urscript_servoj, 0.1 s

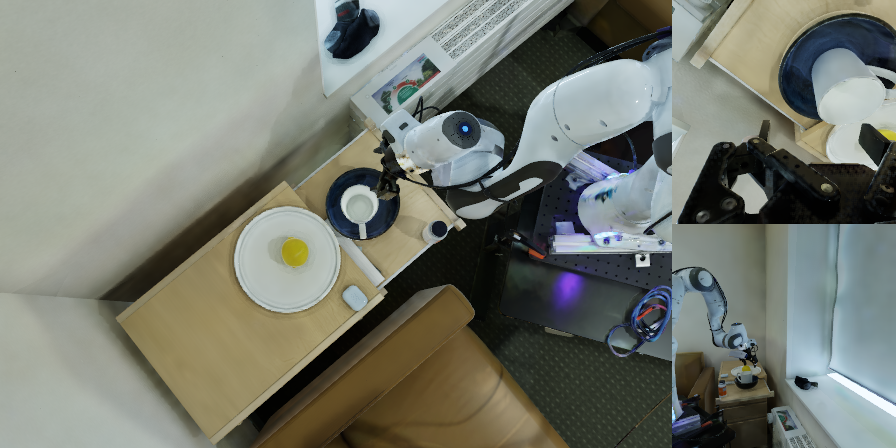R joints -3 16 10 -142 -2 181 -4, 565 80 178, 37 10 -92, -17 98 4, 85. Camera 570 397 1442, 4 -14 -99, -96 -27 0
servoj([-0.0520, 0.2808, 0.1668, -2.4799, -0.0308, 3.1609, -0.0691])
rq_move(0)

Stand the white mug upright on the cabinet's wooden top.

servoj([-0.0454, 0.4018, 0.1862, -2.4311, -0.0282, 3.2697, -0.0659])
